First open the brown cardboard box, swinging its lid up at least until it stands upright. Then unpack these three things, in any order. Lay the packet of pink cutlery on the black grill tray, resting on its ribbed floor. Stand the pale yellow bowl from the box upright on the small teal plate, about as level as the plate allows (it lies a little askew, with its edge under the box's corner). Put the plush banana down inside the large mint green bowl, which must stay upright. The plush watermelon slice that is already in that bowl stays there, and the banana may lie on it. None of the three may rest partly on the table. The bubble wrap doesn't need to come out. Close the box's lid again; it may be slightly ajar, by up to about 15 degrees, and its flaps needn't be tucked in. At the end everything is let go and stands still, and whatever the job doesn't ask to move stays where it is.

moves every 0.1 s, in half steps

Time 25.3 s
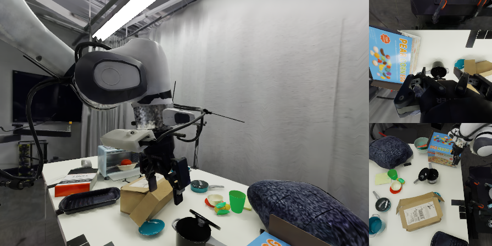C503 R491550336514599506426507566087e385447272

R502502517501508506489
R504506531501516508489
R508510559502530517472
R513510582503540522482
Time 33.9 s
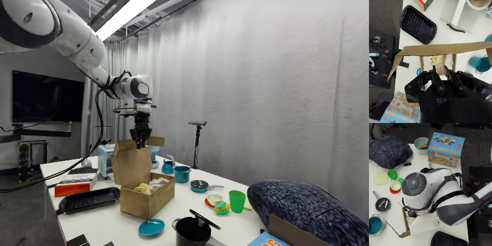C503 R449541434497600497544504590030e410456323

R554544478506492502514
R551554486508492503513
R556564485508492503513
R548556486508492503506
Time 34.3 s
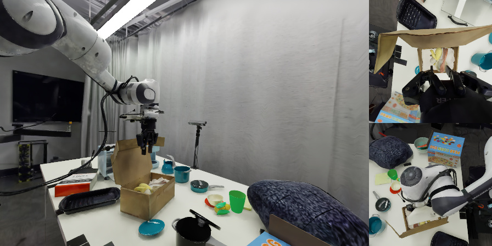C503 R457548431495600498544504590044e412456324

R544558491506494502500
R535554496506494502500
R529550502507494500500
R526546502507492500500
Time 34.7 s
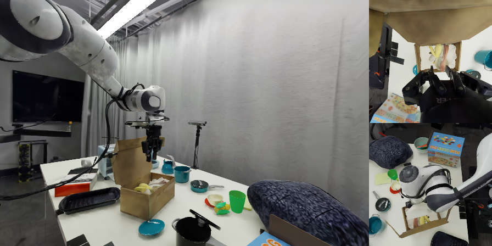C503 R462555430494600498544504590043e415458325

R522538501507492500500
R517532500507492500500
R513528502507494500500
R512526501507494500500
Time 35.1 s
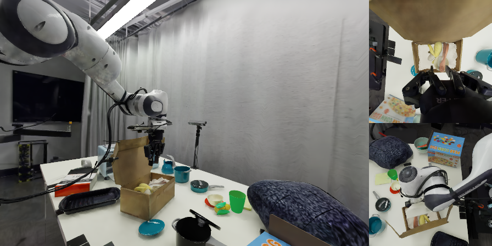C503 R464559430493600499544504590043e416459327

R510524503507494500500
R512524501506492499500
R512524501506492499500
R509520502506494499500
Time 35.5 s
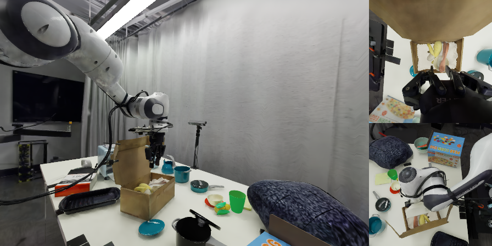C503 R465562430493600499543504590043e417460328

R507514500506494499500
R506510502506494499500
R504506501506494499500
R504504501506494499500
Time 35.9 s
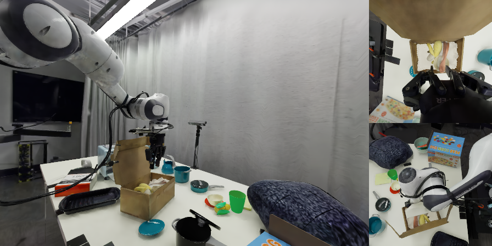C503 R466563430492600499543504590043e417461328

R504504501506494499500
R504504498506494499500
R502504497
R499502494
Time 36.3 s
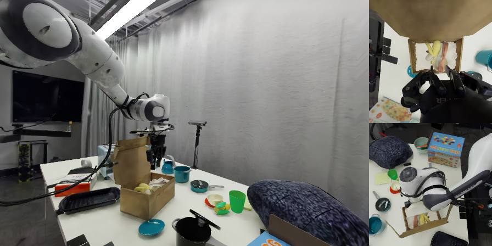C503 R467564431493600502541502591043e417461328

R496498495
R495494496
R497492498
R497494498
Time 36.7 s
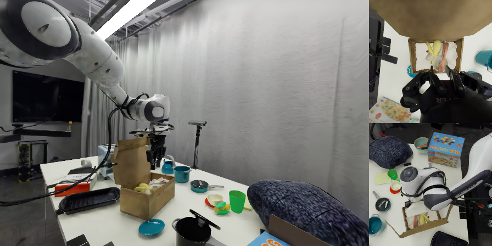C503 R467564431493600502541501591043e417460328

R497496498
hold
hold
hold
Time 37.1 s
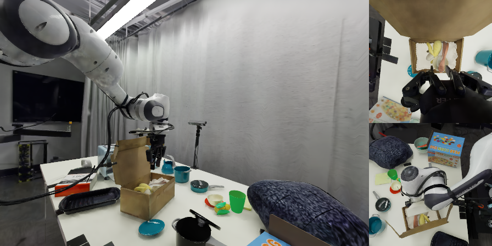C503 R466563430493600502541501591043e417460327

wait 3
R507514508496508499500
R513528512493514500500
R522548521488526499500
R531562528486532499500
R533552530487526498500
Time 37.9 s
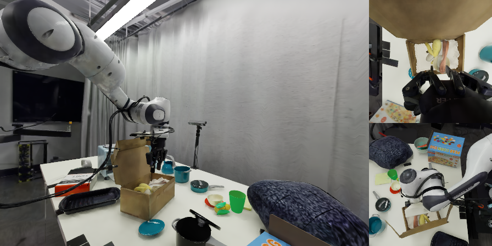C503 R467569431492600500549504587043e418462330

R531552528487522498500
R526546525487518498500
R523540522490518497500
R520536520490516497500
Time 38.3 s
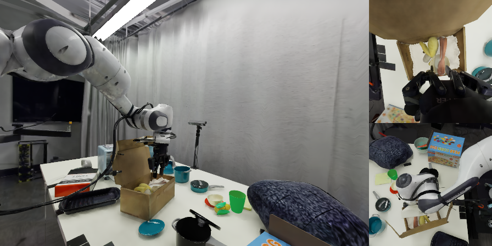C503 R470575433492600498556507583043e420467335

R516524515490512497500
R513520512492508497500
R512518511492506497500
R511520508492506497500
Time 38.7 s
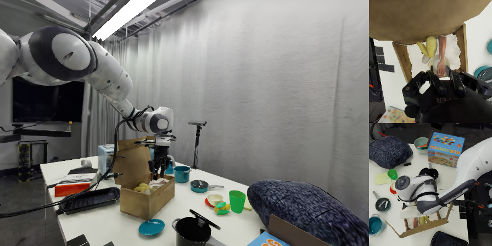C503 R470578434492600497558508581043e421469337

R511522508492506497500
R511524508494506498500
R513522510495504496500
R512516511495504496500
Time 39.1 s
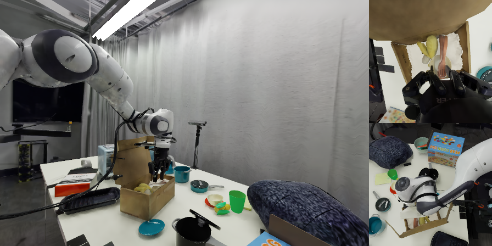C503 R470581433491599495559509580043e422470338

R513512512495504496500
R512508514496504495500
R512506514496504495500
R513506512496504495500
R513506512496504495500
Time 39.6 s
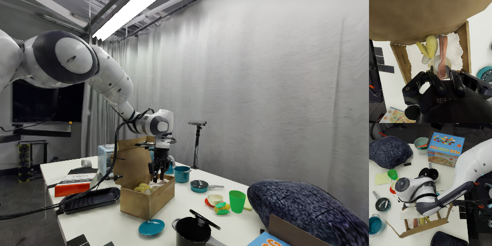C503 R470581434492600495559509580043e422470338

R513506510
R510506507
R506504502
R502500497
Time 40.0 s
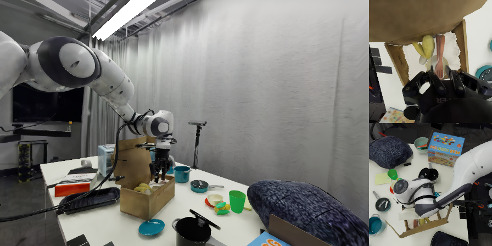C503 R472582435493600495560508579043e422472340

R499498494
R499496494
R499496494
R498496496
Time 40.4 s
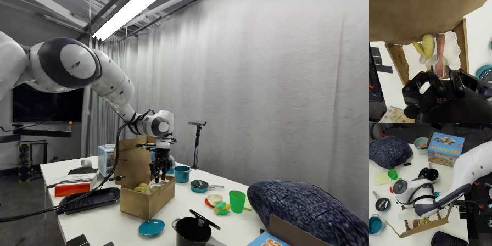C503 R472582435493600494560509579043e422472340

R498498496
R498498496
R497498498
R498498496
R498498496
R497510498
R497524498
R497530498
R497536498
R497536500
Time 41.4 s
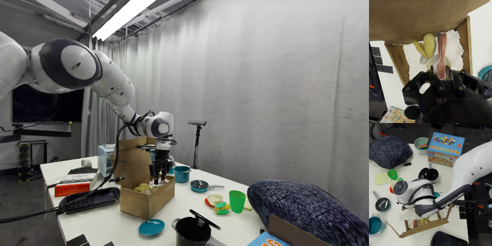C503 R472584434493599492560511579043e422473341

R499532504
R501524506
R501518508
R501514508
